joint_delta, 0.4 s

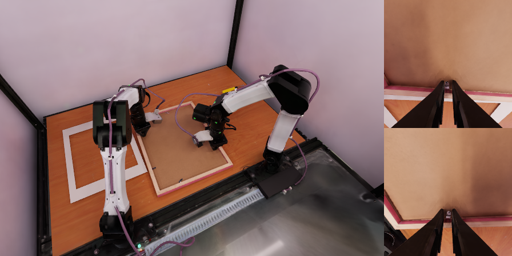R joints 39 92 47 -45 -1 -42, 192 -147 24, -1 2 -100, 99 -16 -1, 13. L joints -25 135 109 -65 0 61, 406 115 24, -2 1 -100, -100 -6 1, 13. Camera -250 178 782, 59 -29 -76, -44 -90 0

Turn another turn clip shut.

R498476538439507502499 L497480524462496494499
